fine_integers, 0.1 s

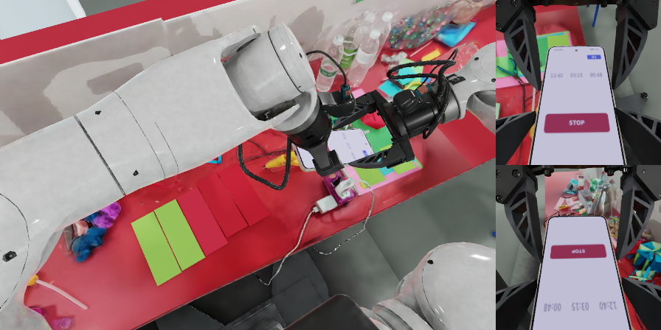R 271 -299 400, 22 86 -46, 97 -24 0, 79. L 285 -254 412, -12 -50 -86, -97 25 0, 89. Camera 114 7 892, 39 -21 -90, -48 -88 0
27146,-29889,40034,-17752,-13824,-10732,7912,28464,-25381,41249,16442,-21135,4600,8868

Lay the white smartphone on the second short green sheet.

27173,-29925,40037,-17770,-13817,-10749,3860,28913,-23866,44187,16444,-21116,4594,8980
